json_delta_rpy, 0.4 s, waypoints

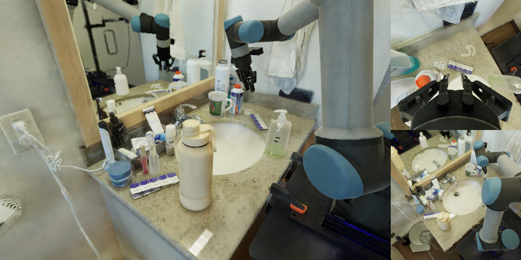R 506 -311 165, -28 -20 -94, -84 52 15, 33. Camera 121 582 499, 53 -67 -51, -79 -62 0

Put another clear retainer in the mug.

{"arm": {"position": {"x": -73.6, "y": -19.5, "z": -80.0}, "rotation": {"roll": -2.1, "pitch": -4.8, "yaw": -34.8}, "grip": 0.45}}
